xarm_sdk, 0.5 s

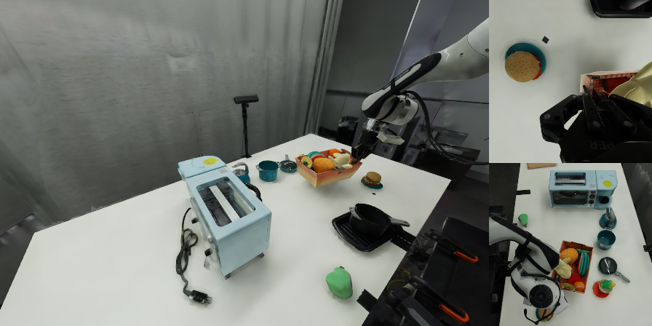R 548 -315 137, 7 27 -96, 29 92 28, 8. Camera 284 561 587, 70 -50 -51, -59 -81 -2
arm.set_servo_cartesian([547.9, -315.0, 136.7, 163.9, -1.0, 163.0])
arm.set_gripper_position(72)

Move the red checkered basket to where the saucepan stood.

arm.set_servo_cartesian([562.9, -361.6, 97.1, 163.2, -0.2, 164.7])
arm.set_gripper_position(5)
